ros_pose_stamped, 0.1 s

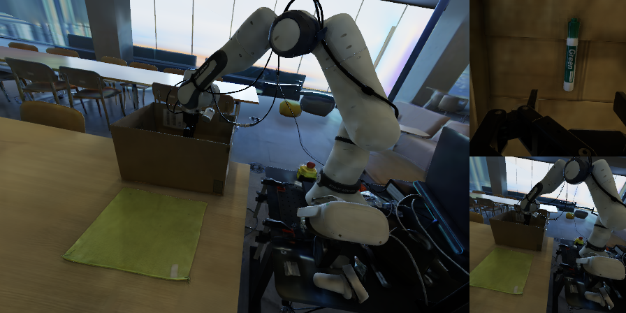R 618 -255 128, 4 1 -100, -7 100 0, 81. Camera 342 579 585, 4 -86 -50, -98 -13 14
pose: {position: {x: 0.6181, y: -0.2548, z: 0.1283}, orientation: {x: -0.035, y: 0.999, z: 0.002, w: 0.019}}
gripper: {position: 0.0813}

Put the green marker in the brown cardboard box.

pose: {position: {x: 0.5988, y: -0.2486, z: 0.2114}, orientation: {x: -0.038, y: 0.999, z: -0.001, w: -0.004}}
gripper: {position: 0.0884}
